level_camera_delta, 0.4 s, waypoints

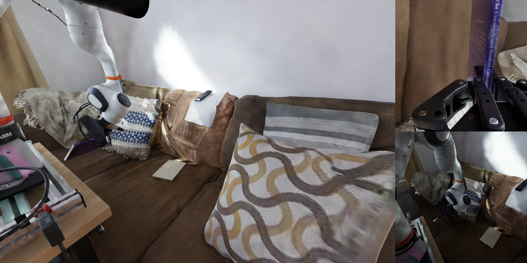R -562 384 770, -70 68 21, -61 -73 32, 12. Camera 585, 0 40 92, 100 1 0

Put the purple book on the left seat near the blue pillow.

R412542545502473500488
